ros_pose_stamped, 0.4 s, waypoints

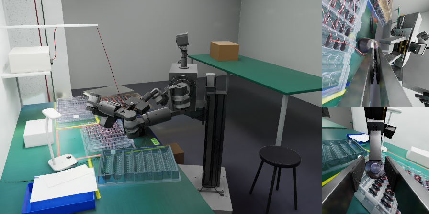R 438 152 181, 51 81 -30, 86 -48 16, 33. L 458 184 174, -35 -80 -48, -36 -36 86, 2. Base. Camera 20 1835 865, 10 -93 -34, -99 -11 0
right_pose: {position: {x: 0.4384, y: 0.1521, z: 0.1810}, orientation: {x: -0.669, y: -0.449, z: -0.542, w: 0.241}}
right_gripper: {position: 0.0330}
left_pose: {position: {x: 0.4583, y: 0.1839, z: 0.1738}, orientation: {x: 0.822, y: -0.254, z: -0.059, w: 0.506}}
left_gripper: {position: 0.0021}
base: {forward: 0.0000, left: 0.0000, turn_left: 0.000}

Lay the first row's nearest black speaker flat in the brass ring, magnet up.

right_pose: {position: {x: 0.4404, y: 0.1523, z: 0.1770}, orientation: {x: -0.670, y: -0.449, z: -0.540, w: 0.240}}
right_gripper: {position: 0.0320}
left_pose: {position: {x: 0.4589, y: 0.1839, z: 0.1745}, orientation: {x: 0.825, y: -0.255, z: -0.058, w: 0.501}}
left_gripper: {position: 0.0000}
